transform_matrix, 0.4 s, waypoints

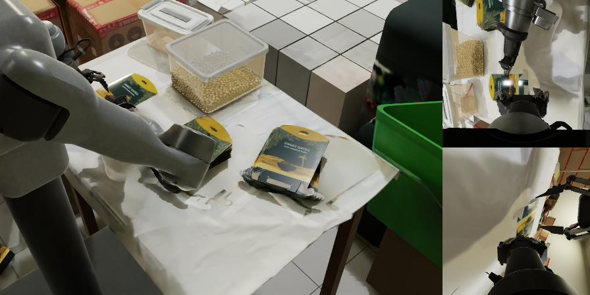R 397 273 8, 49 71 -51, -7 61 79, 0. L 309 309 45, 38 0 -93, -93 -2 -38, 89. Camera -142 -837 1033, 45 54 -71, 77 -64 0
right matrix: -0.871 -0.074 0.486 0.397 0.346 0.610 0.713 0.273 -0.349 0.789 -0.506 0.008; gripper: 0.000
left matrix: 0.018 -0.926 0.377 0.309 -1.000 -0.019 0.000 0.309 0.007 -0.377 -0.926 0.045; gripper: 0.089

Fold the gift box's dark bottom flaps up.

right matrix: -0.879 -0.054 0.474 0.392 0.334 0.641 0.691 0.265 -0.341 0.766 -0.545 -0.009
left matrix: 0.019 -0.926 0.377 0.309 -1.000 -0.022 -0.003 0.311 0.011 -0.377 -0.926 0.045; gripper: 0.081
